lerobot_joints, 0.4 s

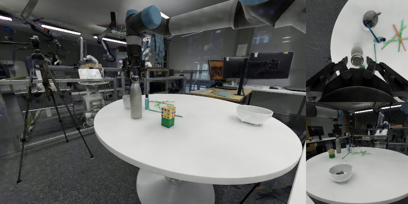R joints -167 -42 37 -85 -90 -2, 756 313 248, 0 0 -100, 26 -97 0, 65. Camera 175 566 270, 81 -52 -26, -54 -84 1
{"j1.pos": -166.9, "j2.pos": -41.5, "j3.pos": 36.9, "j4.pos": -85.1, "j5.pos": -90.0, "j6.pos": -1.9, "grip.pos": 76}

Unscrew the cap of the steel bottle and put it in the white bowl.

{"j1.pos": -166.9, "j2.pos": -42.0, "j3.pos": 38.1, "j4.pos": -86.2, "j5.pos": -90.1, "j6.pos": -1.9, "grip.pos": 76}
